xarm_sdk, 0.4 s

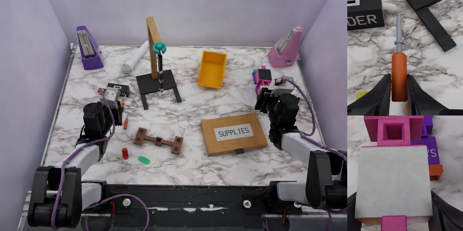R 383 -314 124, 96 -7 -26, -7 -100 0, 50. L 338 258 103, 91 -26 -32, -26 -96 3, 13. Camera -175 60 936, 50 -1 -87, 0 -100 1
right.set_servo_cartesian([383.5, -314.0, 124.2, -180.0, -74.8, -3.9])
right.set_gripper_position(506)
left.set_servo_cartesian([337.6, 257.8, 102.9, 175.4, -71.5, -10.8])
left.set_gripper_position(126)

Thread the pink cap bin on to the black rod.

right.set_servo_cartesian([363.3, -244.6, 108.0, -179.9, -71.9, 1.0])
right.set_gripper_position(388)
left.set_servo_cartesian([366.8, 199.7, 153.3, 178.5, -84.1, -25.4])
left.set_gripper_position(0)
